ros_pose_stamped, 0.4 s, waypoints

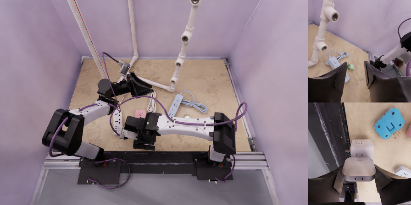R 80 28 97, -2 18 -98, 100 -5 -3, 65. L 293 27 275, 21 -96 18, -86 -9 50, 43. Camera -108 10 855, 48 0 -88, 0 -100 0
right_pose: {position: {x: 0.0796, y: 0.0285, z: 0.0968}, orientation: {x: -0.724, y: -0.684, z: -0.057, w: 0.073}}
right_gripper: {position: 0.0646}
left_pose: {position: {x: 0.2925, y: 0.0271, z: 0.2752}, orientation: {x: 0.587, y: -0.258, z: 0.450, w: 0.622}}
left_gripper: {position: 0.0432}

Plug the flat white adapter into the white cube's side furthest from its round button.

right_pose: {position: {x: 0.0859, y: -0.0019, z: 0.1172}, orientation: {x: -0.576, y: -0.811, z: -0.046, w: 0.090}}
right_gripper: {position: 0.0234}
left_pose: {position: {x: 0.2926, y: 0.0271, z: 0.2754}, orientation: {x: 0.588, y: -0.257, z: 0.449, w: 0.622}}
left_gripper: {position: 0.0439}
